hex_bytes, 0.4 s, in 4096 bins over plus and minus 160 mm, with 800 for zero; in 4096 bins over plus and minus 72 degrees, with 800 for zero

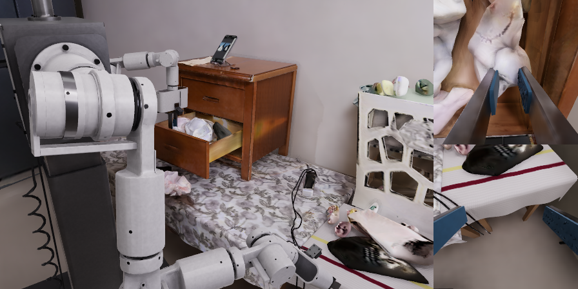R 286 685 679, 62 69 38, 54 -2 -84, 94. L -199 529 1386, -4 100 -5, -64 -6 -77, 19. Base. Head 23 46. Camera 778, 0 40 92, 100 0 0

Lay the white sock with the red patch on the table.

8008008008008008000008027F67E5804802801D9D800800800800800
